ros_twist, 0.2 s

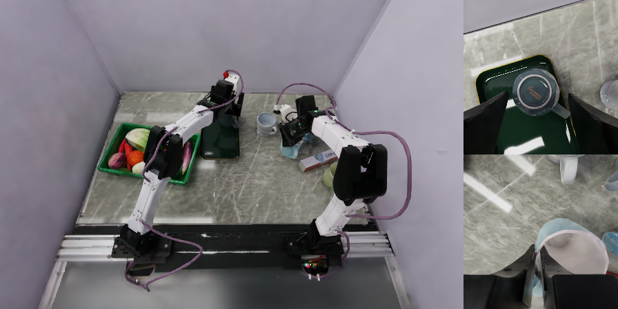R 386 -236 108, 37 33 -87, 60 -80 -5, 9. L 580 -4 123, 81 -25 -54, -30 -95 -1, 88. Camera -124 9 863, 51 -3 -86, -2 -100 2

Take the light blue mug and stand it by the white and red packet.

right_twist: {linear: {x: 0.000, y: 0.001, z: -0.017}, angular: {x: 0.01, y: -0.01, z: 0.00}}
right_gripper: {position: 0.000}
left_twist: {linear: {x: 0.015, y: -0.014, z: -0.048}, angular: {x: 0.01, y: 0.02, z: -0.01}}
left_gripper: {position: 0.088}
